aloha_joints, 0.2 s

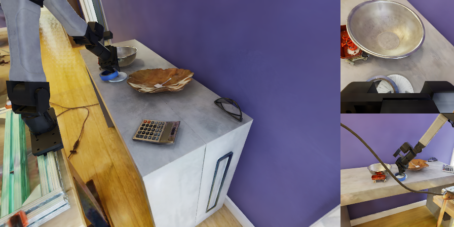R joints 48 120 64 9 7 -9, 336 331 39, 54 42 -73, 75 -63 19, 32. Camera 118 -530 433, 41 65 -64, 83 -56 -4
[0.836, 2.098, 1.121, 0.148, 0.121, -0.158, 0.44]

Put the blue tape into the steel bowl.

[0.836, 2.098, 1.121, 0.149, 0.121, -0.158, 0.41]
